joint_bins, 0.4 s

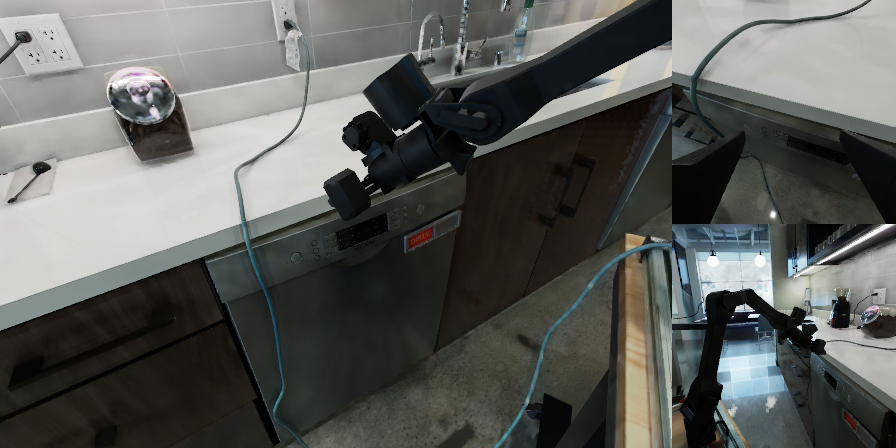R joints 11 109 74 -5 15 11, 520 57 33, 78 -11 -62, -12 -99 1, 86. Camera 247 447 297, 52 -64 -57, -81 -58 -8

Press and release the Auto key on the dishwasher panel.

139 152 93 185 143 139 255
